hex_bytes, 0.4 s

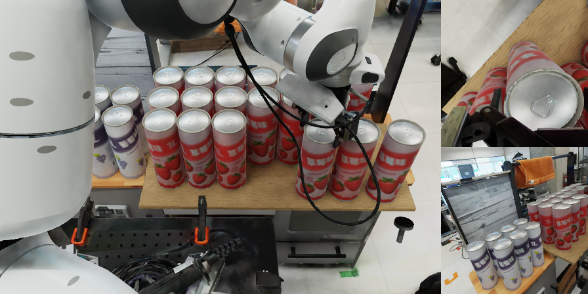R 197 647 602, -1 100 -2, -68 0 74, 88. Camera 908, -3 75 67, 100 4 0

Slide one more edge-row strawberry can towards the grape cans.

8007FD81E800800800001
